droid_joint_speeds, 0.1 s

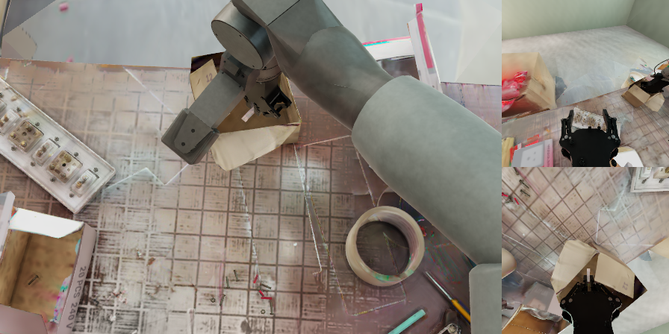R joints 97 -4 -126 -47 26 -12 67, 527 3 53, 5 1 -100, 60 80 4, 6. L joints 12 64 -22 -125 -81 54 13, 471 333 212, 80 -23 -56, -26 -96 2, 70. Camera 149 -22 949, 31 3 -95, 9 -100 0

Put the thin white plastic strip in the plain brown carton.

[-0.03, 0.00, -0.01, 0.00, -0.01, 0.00, -0.01, 1.00, 0.00, 0.00, 0.00, 0.00, 0.00, 0.00, 0.00, 0.00]
